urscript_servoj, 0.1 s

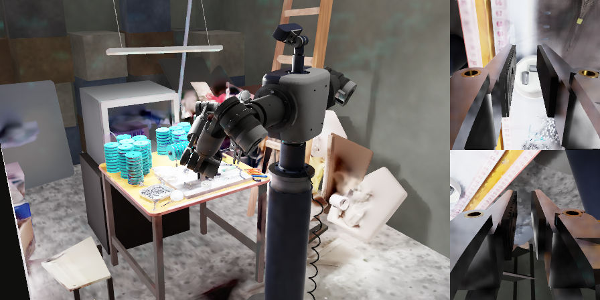R joints -65 82 80 -106 56 125 110, 354 -123 109, -20 50 -84, -93 -36 0, 12. L joints -128 -109 150 -78 -27 112 -140, 452 29 56, -1 0 -100, 95 -33 -1, 17. Camera -710 1447 860, 55 -76 -34, -81 -58 0
servoj([-1.1284, 1.4275, 1.3924, -1.8541, 0.9831, 2.1814, 1.9179]) # right
rq_move(215) # right
servoj([-2.2416, -1.9046, 2.6167, -1.3655, -0.4665, 1.9519, -2.4515]) # left
rq_move(197) # left

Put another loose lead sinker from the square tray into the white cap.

rq_move(211) # right
servoj([-2.2520, -1.8029, 2.5482, -1.4333, -0.4858, 1.9744, -2.4240]) # left
rq_move(191) # left
